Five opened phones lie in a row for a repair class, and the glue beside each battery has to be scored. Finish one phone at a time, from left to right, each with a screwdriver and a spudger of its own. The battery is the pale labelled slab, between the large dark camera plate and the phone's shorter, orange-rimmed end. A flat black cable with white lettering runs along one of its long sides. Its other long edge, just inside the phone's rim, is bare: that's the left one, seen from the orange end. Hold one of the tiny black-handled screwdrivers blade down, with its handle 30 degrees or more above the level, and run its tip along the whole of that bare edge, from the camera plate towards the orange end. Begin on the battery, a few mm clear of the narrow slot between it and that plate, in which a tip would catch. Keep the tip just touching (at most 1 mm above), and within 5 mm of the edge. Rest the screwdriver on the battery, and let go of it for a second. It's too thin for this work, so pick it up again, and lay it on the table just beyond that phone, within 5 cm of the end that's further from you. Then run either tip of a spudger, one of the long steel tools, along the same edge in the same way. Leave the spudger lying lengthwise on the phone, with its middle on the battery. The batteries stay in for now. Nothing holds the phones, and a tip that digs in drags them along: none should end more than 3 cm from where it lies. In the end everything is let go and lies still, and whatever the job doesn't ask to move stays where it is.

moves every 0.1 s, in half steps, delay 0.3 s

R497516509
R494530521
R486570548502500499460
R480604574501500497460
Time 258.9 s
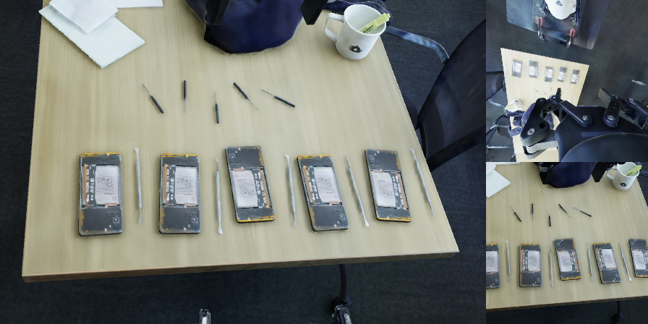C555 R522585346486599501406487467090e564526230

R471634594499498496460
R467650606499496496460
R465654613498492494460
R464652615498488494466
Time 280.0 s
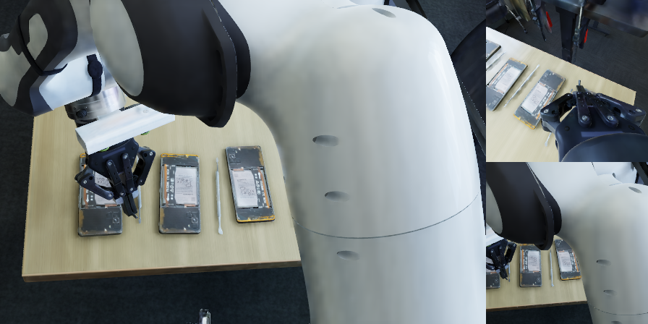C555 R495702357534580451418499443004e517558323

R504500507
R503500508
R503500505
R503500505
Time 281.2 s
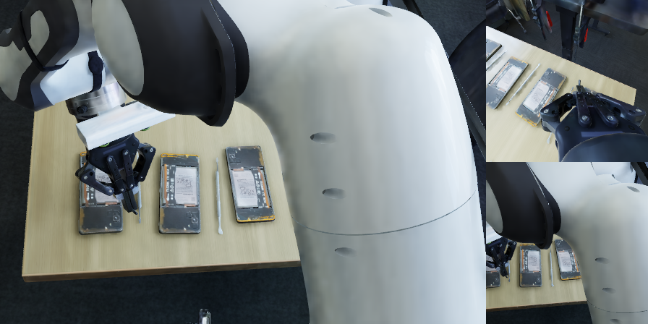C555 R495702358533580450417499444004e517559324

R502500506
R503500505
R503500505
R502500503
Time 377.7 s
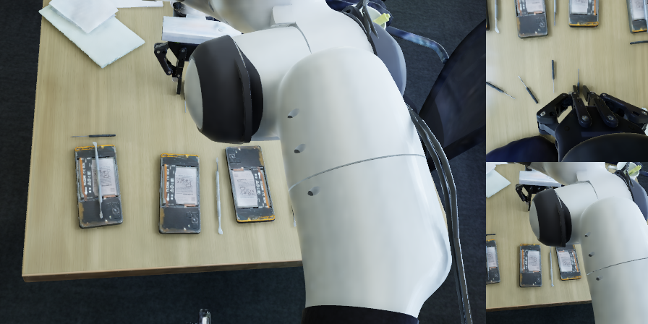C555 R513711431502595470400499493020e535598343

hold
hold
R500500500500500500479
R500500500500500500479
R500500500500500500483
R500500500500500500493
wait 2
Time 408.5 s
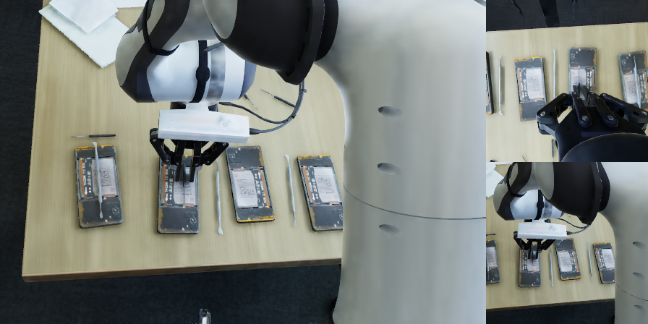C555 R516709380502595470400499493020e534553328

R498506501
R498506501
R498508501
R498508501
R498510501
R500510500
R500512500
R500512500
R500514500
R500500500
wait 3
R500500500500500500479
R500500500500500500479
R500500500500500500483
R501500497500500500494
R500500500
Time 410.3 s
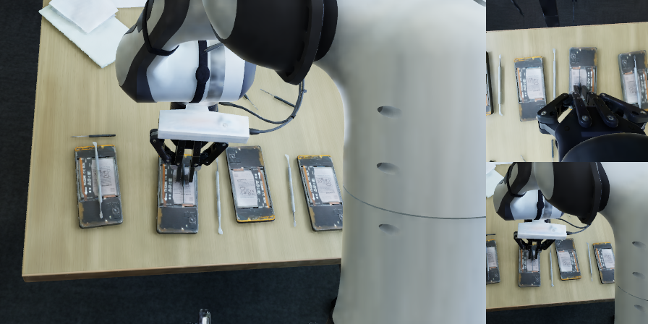C555 R516709380502595470400499493012e534554329

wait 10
R498484504
R497468509
R493458522500472500496
R491448533500446500496
R491452537501420497496
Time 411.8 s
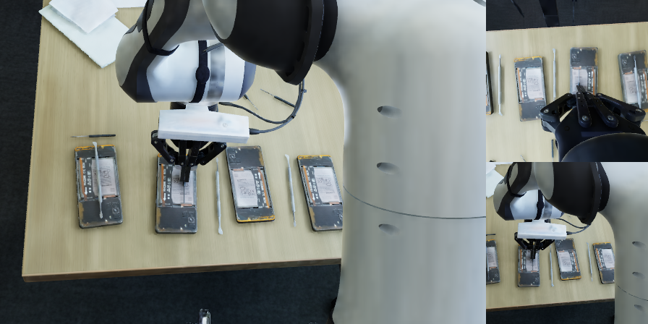C555 R516709380502595470400499493004e534554328

R493460536502406496496
R494470535501400494496
R494478535501398494496
R496484537501396494496
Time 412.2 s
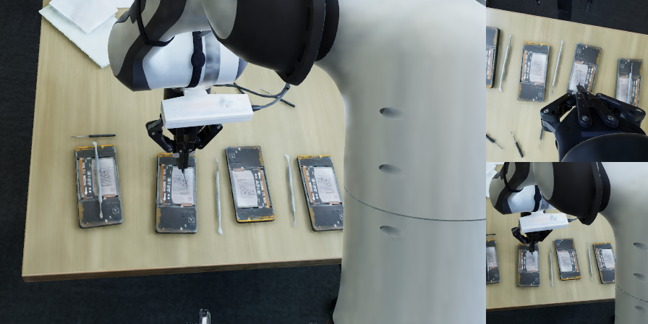C555 R514705385508596472406498466004e533553328

R497488538501396494496
R496496541502394496496
R493500543503394498496
R489512548504398499496
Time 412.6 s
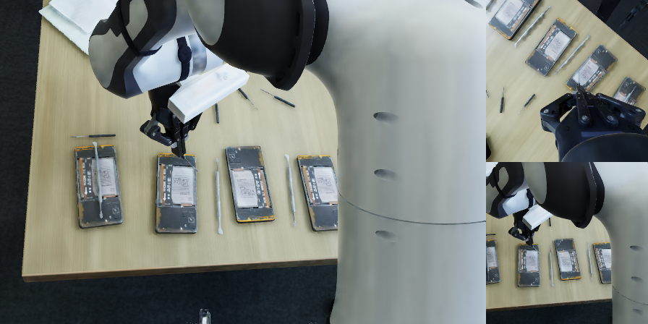C555 R512702389521596480435498424004e531553327

R486522550504402499496
R487536542504432499496
R487546535503460501496
R489536527504480499496
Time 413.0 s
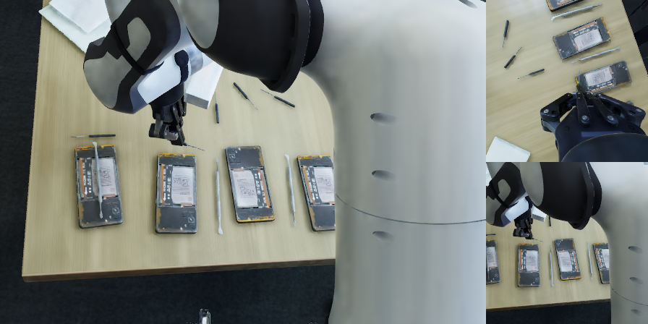C555 R511703395529596493483498402004e529554327

R492524524504488499496
R494512523506492498496
R494504521506492498496
R496500519506494498496
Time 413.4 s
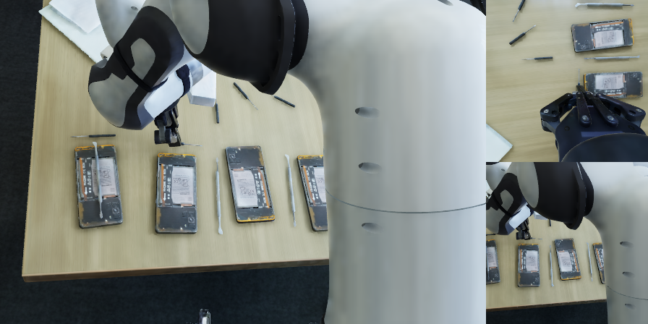C555 R510708398529596498503497400004e529557329

R497500517506494498496
R496500515506494498496
R496502515506494498496
R496502512504496499496
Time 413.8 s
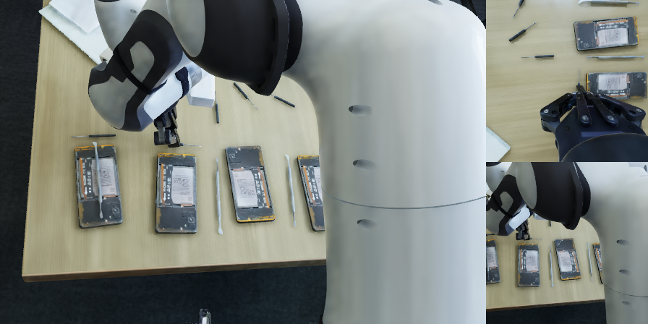C555 R510709398529596498504497400004e528559330

R499504510
R501504509
R503504508
R503504508
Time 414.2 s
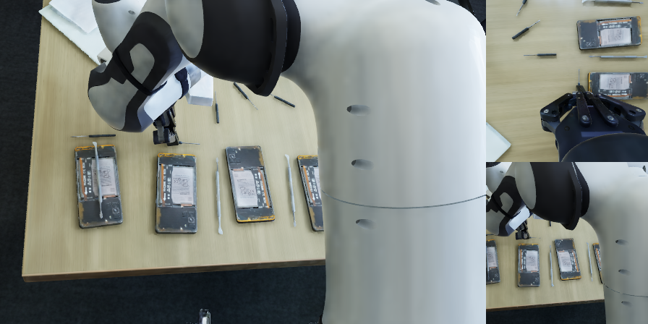C555 R509710399529596500506498400004e528559330

R502504506
R502502506
R502502506
R503500508
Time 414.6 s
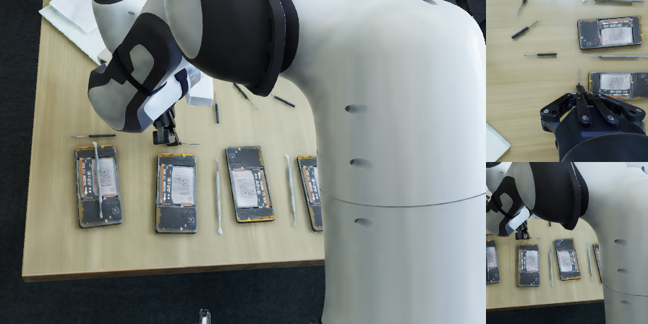C555 R509710400529596500506498400004e528560330

R503500508
R502500506
hold
hold
hold
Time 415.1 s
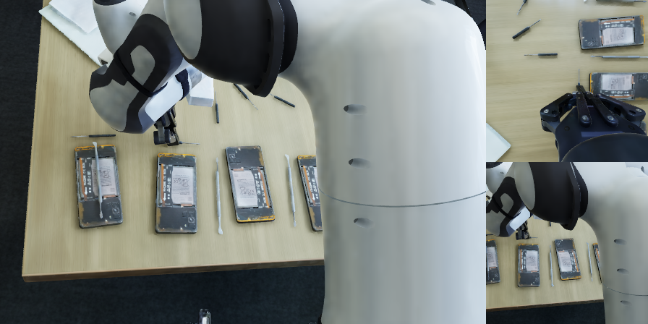C555 R510710400529596501507499400004e528560331

R500500500502502499514
R500500500500502500512
R500500500500502500511
hold
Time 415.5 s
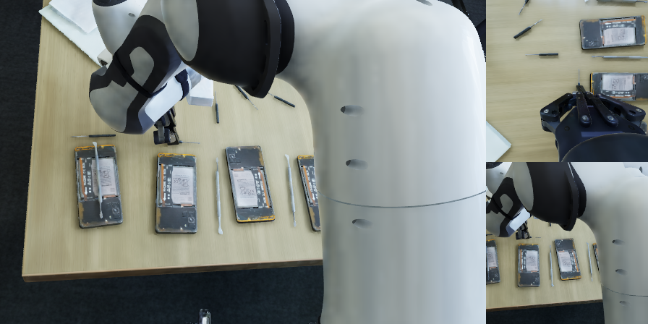C555 R509710400529596501507499400004e527560330

hold
hold
hold
R507482496
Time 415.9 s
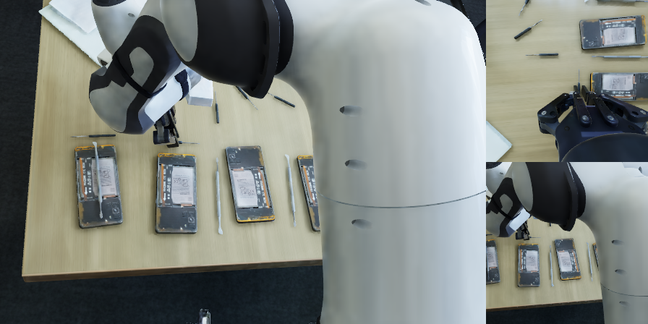C555 R509710401530596502507499400016e527560330

R513466494
R552446480499524496500
R587428464500546493500
R611428447496576486500
R615434435492594484500
R612448430489604483500
R606462429487608484500
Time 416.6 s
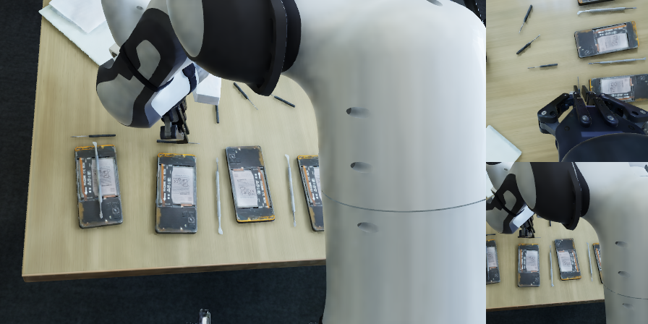C555 R516707401532595499493501400016e529558329

R605472430484610487500
R604478436482612488500
R598484442479612490500
R594492447477614491500
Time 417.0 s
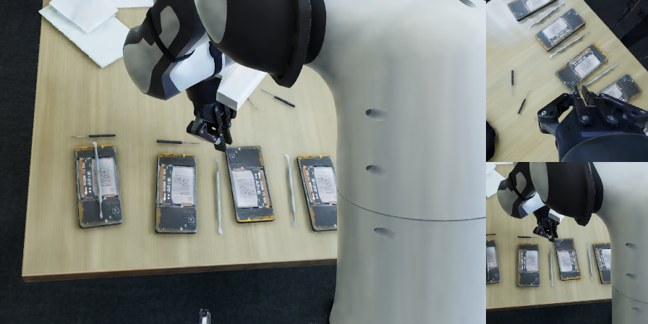C555 R534701393535591478444501417016e533554329

R597510447478602496500
R604522447479592497500
R579534457484562501500
R552536466488536503500
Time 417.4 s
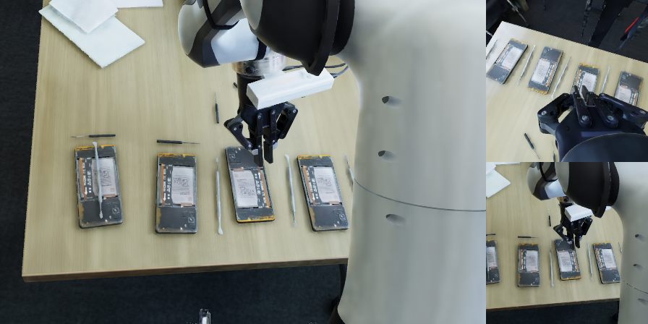C555 R552699385521587455408501461016e541555331

R512526478491516504500
R487512487495508503500
R477502494495504503500
R478498496498504504500
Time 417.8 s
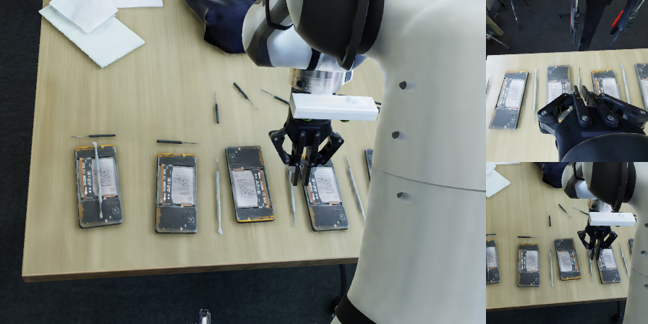C555 R568704380506584446400502491016e550559335

R481496496496504505500
R484498494496504505500
R484498494496504505500
R486500493496504505500
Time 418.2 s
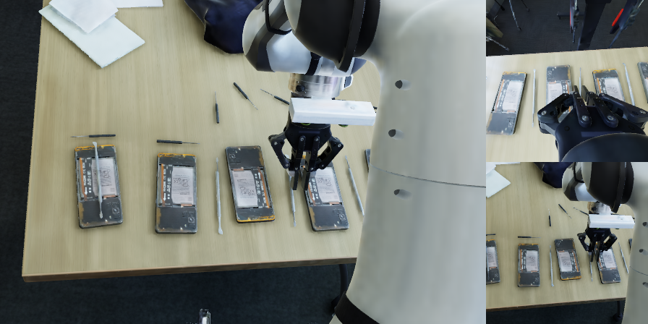C555 R567706379506583445400502492016e550561336

R486500493496504505500
R486500493496504505500
R484500494496504505500
R484498494496504505500
R487496494498502504500
R489496495
R492496496
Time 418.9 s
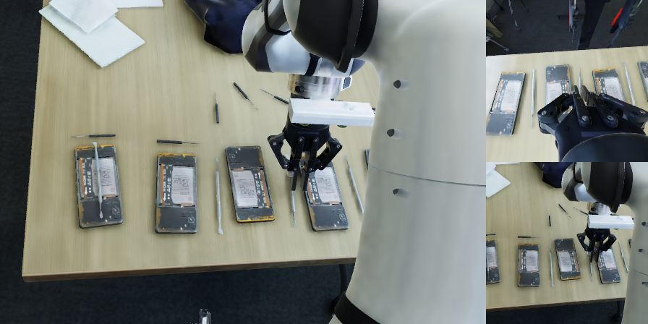C555 R567706379506583445400502492016e550561336

R495496496
R499496498
hold
hold
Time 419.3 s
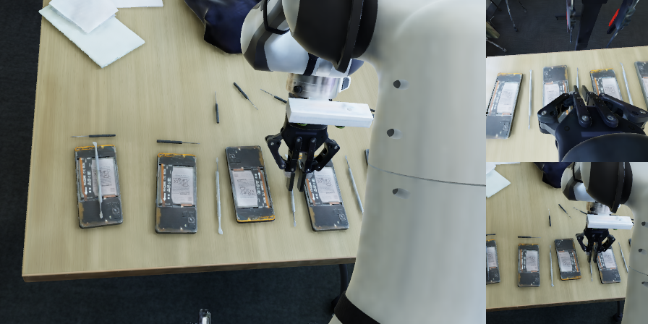C555 R566706379504583444400501493016e550561336

hold
hold
hold
hold
hold
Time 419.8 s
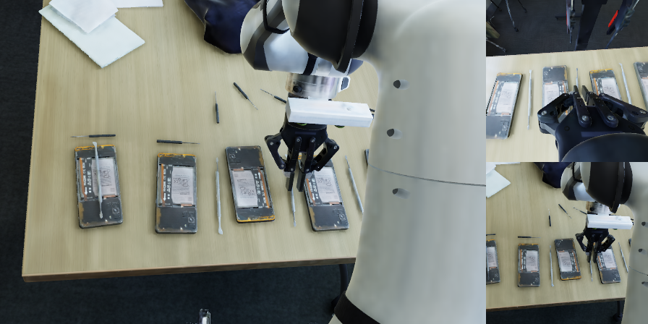C555 R565706379504583444400500493016e550561337

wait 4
R501504497500502500500
R501510497
R502512496
R502518496498504501500
R502524496
R502526496
R501526497
R498524501
R498522504
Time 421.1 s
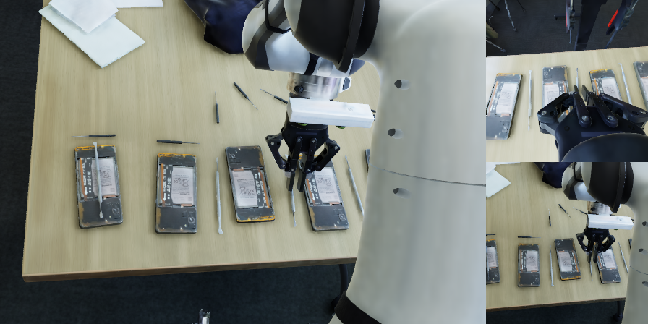C555 R566706378503583444400500494016e551561337

R499522506
R499522506
R499522506
R497524507
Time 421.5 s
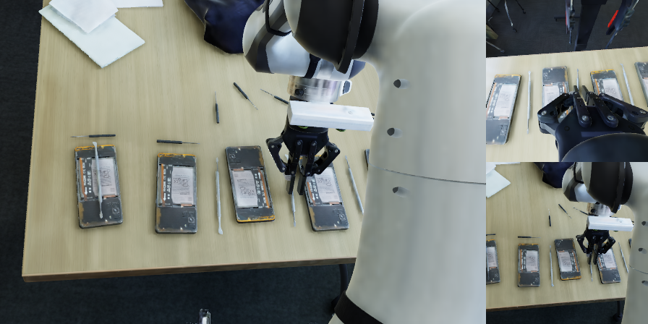C555 R566708378503582443400500495016e551562337

R498524508
R498524508
R498524508
R498524508
R498524508
R497524507
R499520506
R501514504
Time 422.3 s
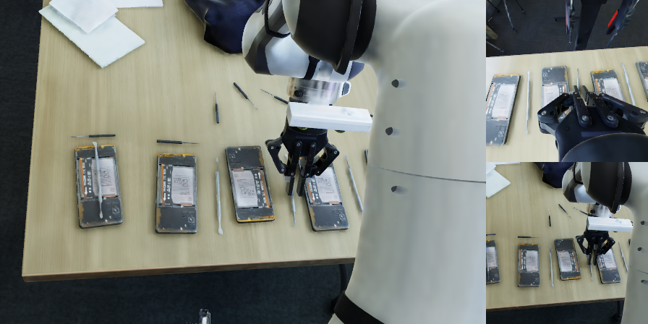C555 R566709378503582443400500495016e551563337

R502510506
R501510504
R501512504
R501512504
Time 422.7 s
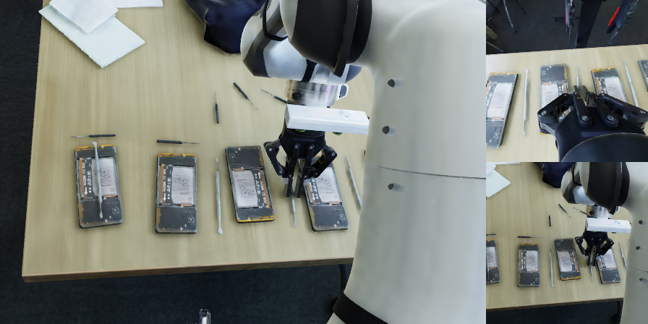C555 R565710378503582443400499495016e551565338

R501514504
R501514504
R501516504
R500500500500500500500
hold
hold
hold
R500500500500500500484
R500500500500500500484
R500500500500500500487
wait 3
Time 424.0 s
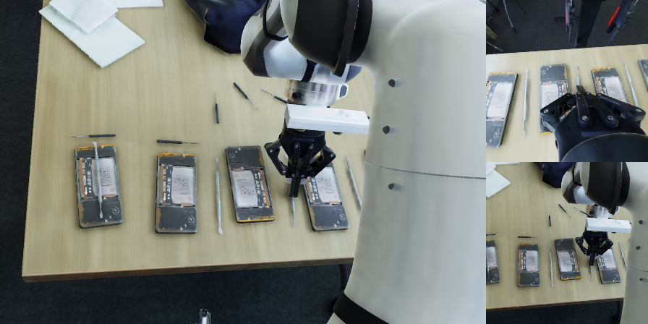C555 R565710378503582443400499495004e551565338

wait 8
R494484499
R489470498
R459446496513500501496
R433422494526500499496
R413412488543500500496
R402410479553502501496
R396416466559502502496
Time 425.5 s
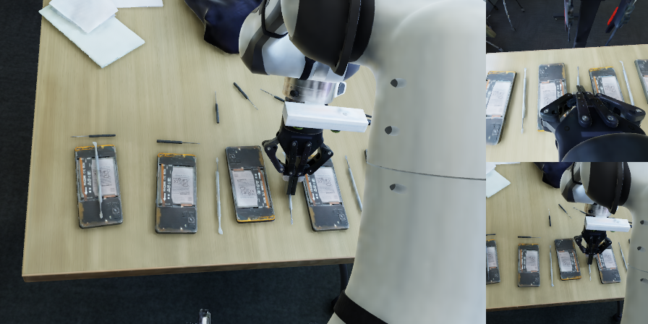C555 R563709379502583445400498494004e550562337

R397424458560504503496
R401436456562504502496
R402446457562504502496
R391466460550504503496
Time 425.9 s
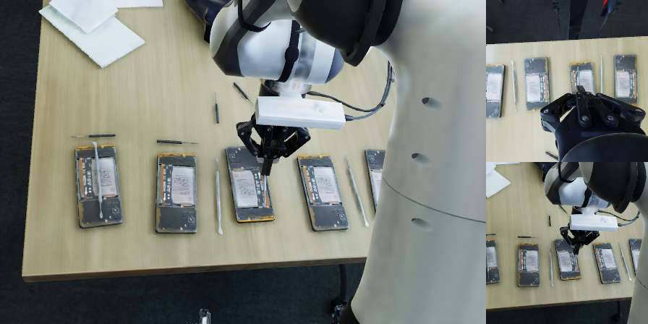C555 R548700383502595468400499492004e546548327

R380484465536502503496
R405502477521502503496
R434514491513504501496
R473514499507506500496
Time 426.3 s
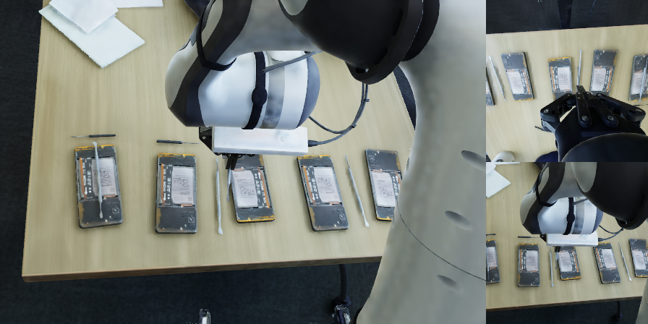C555 R531695380500600496400500491004e541538316

R497512502504506499496
R503508505504504499496
R504504507
R504502507
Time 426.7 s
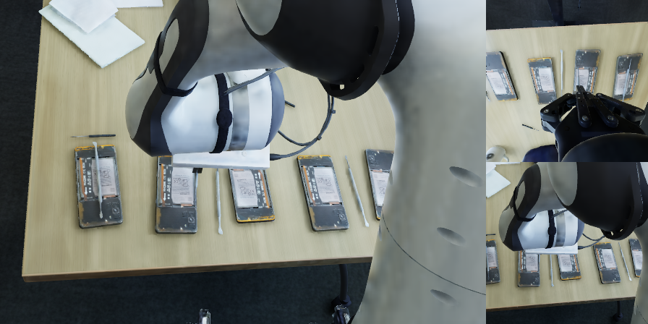C555 R520697378499600502400499491004e536538315

R504502507
R503502505
R504502502
R502502503
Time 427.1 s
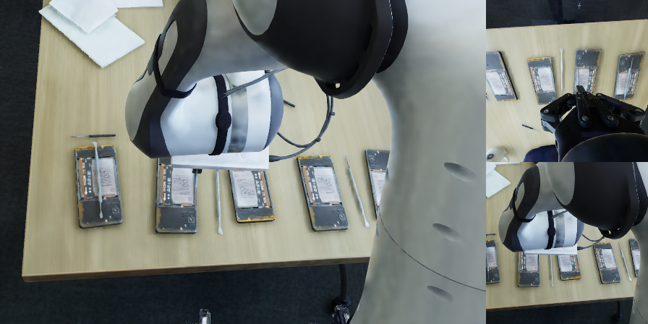C555 R520697378499600502400499492004e535539315

R503502505
R503504505
R503504505
R502504503
R502502503
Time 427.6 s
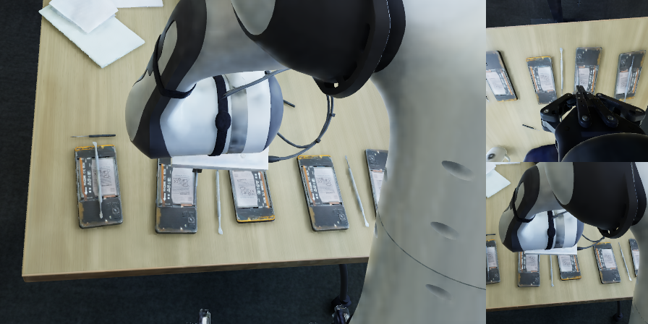C555 R520698379499600503400499492004e535539316

R502502503
R502502503
R502502503
R499502503
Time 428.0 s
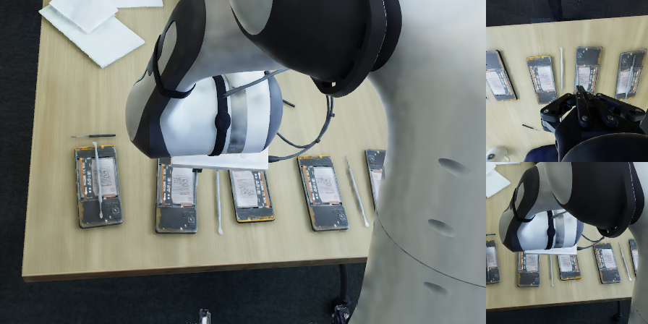C555 R520698379499600503400499492004e535539316

R499502503
R498502504
R499502503
R499502503
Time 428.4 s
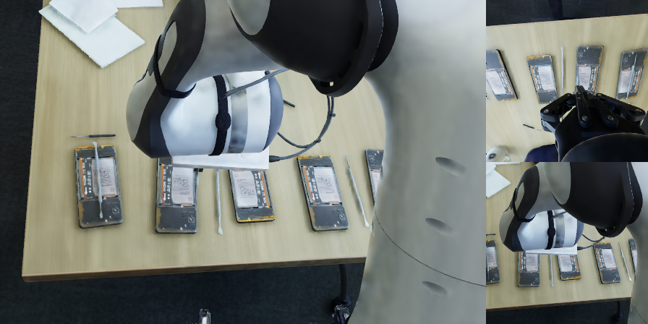C555 R520698380499600503400500493004e535540316

hold
hold
hold
hold
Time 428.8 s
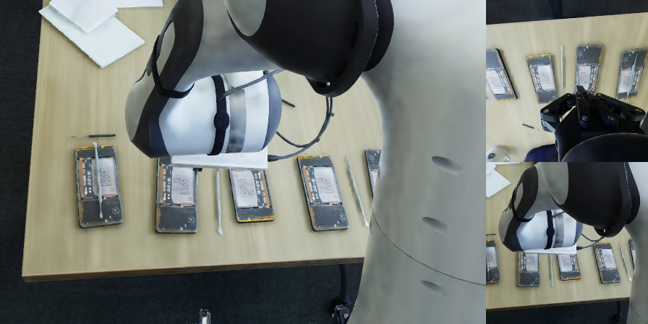C555 R520699380499600504400500493004e534540317

hold
R500502500
hold
hold
R501502502
hold
hold
R501502502
hold
hold
R501502502
hold
hold
R499502503
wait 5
R498502501
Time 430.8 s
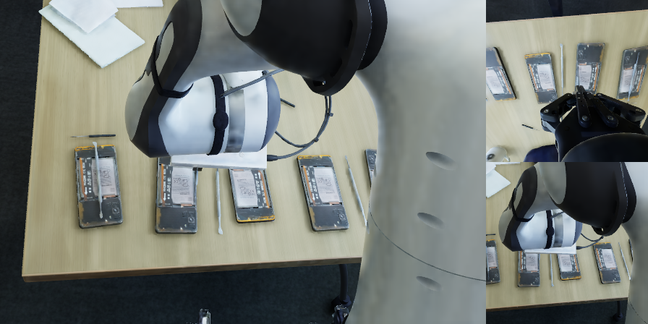C555 R520700381500600504400500493004e534541317

hold
hold
hold
hold
R500500500
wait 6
R498498501
R499498503
R499498503
R501500504
hold
R501500504
hold
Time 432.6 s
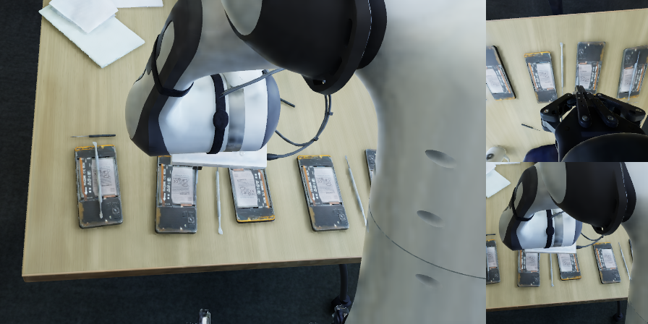C555 R520700382499600504400500493004e534541318

R499500503
R499500503
hold
R499500503
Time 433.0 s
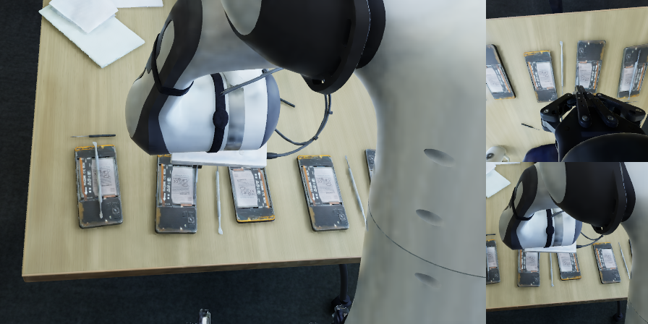C555 R520700382499600504400500493004e534541318

hold
R499500503
hold
R501500502
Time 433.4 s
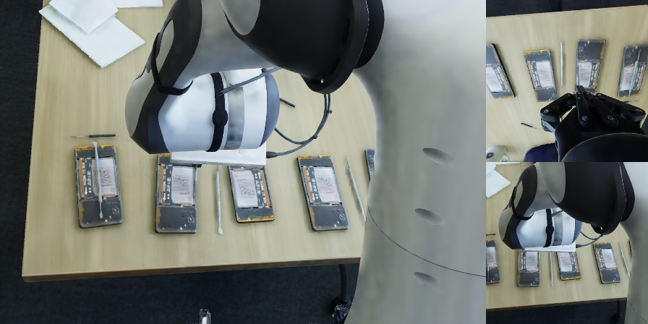C555 R520700383499600504400500493004e534542318

R501500502
hold
R501500502
R501500502
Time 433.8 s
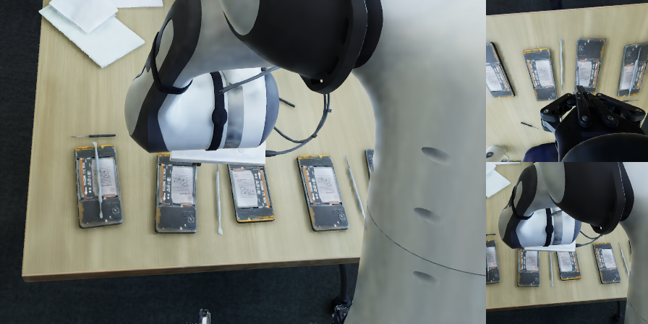C555 R520700384499600505400499493004e534542318

hold
R501500502
hold
R503500501
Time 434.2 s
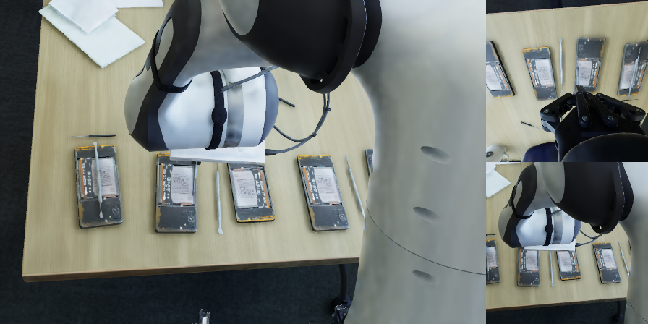C555 R520700384499600505400499493004e534542319

R503500501
R503500501
R503500501
R501500502
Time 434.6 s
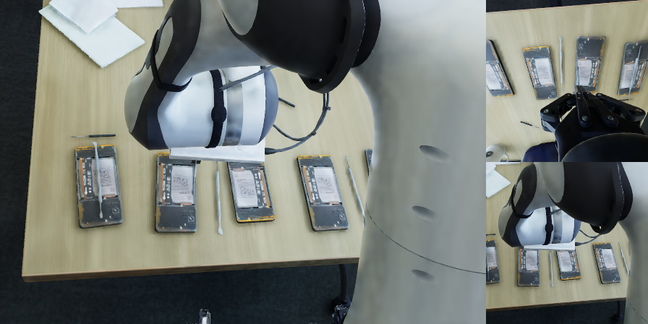C555 R519700385499600505400499493004e534542319

hold
hold
hold
R503500498
